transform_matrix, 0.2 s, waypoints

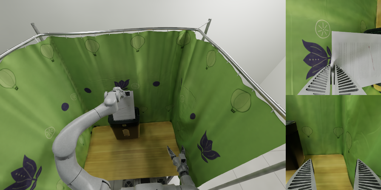R 352 -269 341, 93 -3 -38, -3 -100 0, 119. L 713 175 682, 77 0 -64, -64 -1 -77, 8. Camera -51 27 1428, 69 -4 -72, -6 -100 -1
right matrix: 0.376 -0.029 0.926 0.352 -0.012 -1.000 -0.026 -0.269 0.927 -0.001 -0.376 0.341; gripper: 0.119
left matrix: 0.009 -0.643 0.766 0.713 -1.000 -0.012 0.001 0.175 0.009 -0.766 -0.643 0.682; gripper: 0.008

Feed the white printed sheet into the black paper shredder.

left matrix: 0.002 -0.645 0.764 0.717 -1.000 -0.006 -0.002 0.174 0.006 -0.764 -0.645 0.680; gripper: 0.000
